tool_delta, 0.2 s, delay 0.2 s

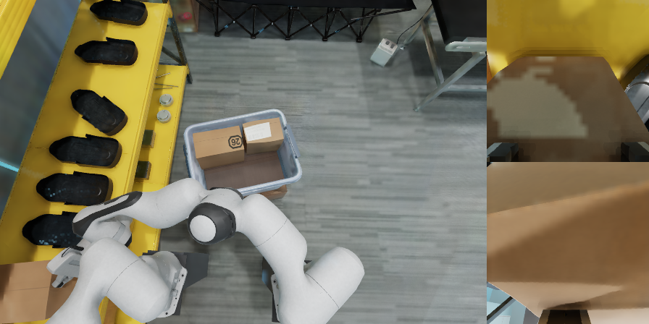R -592 930 -85, -58 -11 -80, 1 99 -14, 0. L -874 913 -104, 56 83 9, -9 -4 99, 70. Camera 1120, 0 94 33, 100 0 0

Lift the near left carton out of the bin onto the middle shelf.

R506507502500502499500 L501500515502497500500
